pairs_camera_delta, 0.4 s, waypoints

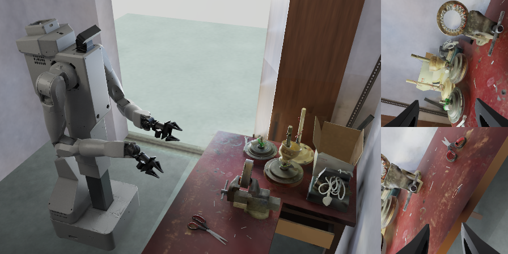R -169 258 1837, 74 61 -29, -58 79 19, 35. L -64 45 1888, 88 33 -33, -22 91 34, 59. Base. Camera 1365, 0 -83 -56

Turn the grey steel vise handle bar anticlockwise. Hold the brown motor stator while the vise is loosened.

R: position x=-1 y=-8 z=+5 rotation rx=+4.1 ry=+6.1 rz=-0.7 grip=+1 | L: position x=-2 y=+11 z=-39 rotation rx=+4.0 ry=+4.5 rz=-2.4 grip=+1 | base forward=+0 left=+0 turn_left=+0.0
